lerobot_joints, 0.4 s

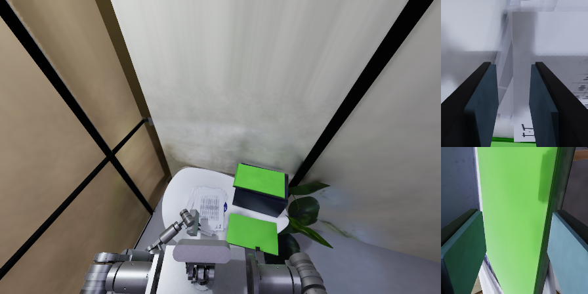R joints 65 -77 32 73 -91 -62 32, 190 -320 49, 85 -12 -51, -50 7 -86, 39. L joints -98 -108 138 -86 -3 93 -140, 326 95 72, 0 -24 -97, 100 -1 0, 19. Camera -55 -36 1362, 67 -1 -74, 2 -100 3
{"right_j1.pos": 65.1, "right_j2.pos": -76.8, "right_j3.pos": 32.3, "right_j4.pos": 73.2, "right_j5.pos": -90.8, "right_j6.pos": -62.4, "right_j7.pos": 31.9, "right_grip.pos": 48, "left_j1.pos": -97.8, "left_j2.pos": -107.6, "left_j3.pos": 138.3, "left_j4.pos": -85.9, "left_j5.pos": -3.1, "left_j6.pos": 93.4, "left_j7.pos": -140.4, "left_grip.pos": 24}

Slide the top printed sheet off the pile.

{"right_j1.pos": 70.1, "right_j2.pos": -97.0, "right_j3.pos": 47.9, "right_j4.pos": 89.8, "right_j5.pos": -63.7, "right_j6.pos": -80.4, "right_j7.pos": -14.3, "right_grip.pos": 20, "left_j1.pos": -99.1, "left_j2.pos": -104.2, "left_j3.pos": 142.6, "left_j4.pos": -86.8, "left_j5.pos": -6.8, "left_j6.pos": 92.0, "left_j7.pos": -144.8, "left_grip.pos": 23}
